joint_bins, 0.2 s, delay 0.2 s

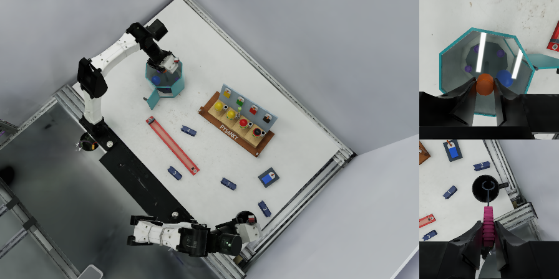R joints -51 58 90 -85 -14 -19, 134 -424 318, 56 -30 -77, -46 -89 1, 17. L joints 2 115 108 -77 32 80, 403 262 160, 10 -51 -86, -98 -18 0, 29. Camera 116 -321 1487, 15 16 -98, 72 -70 0

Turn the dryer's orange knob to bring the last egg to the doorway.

128 128 128 128 128 128 0 127 128 128 128 126 127 166
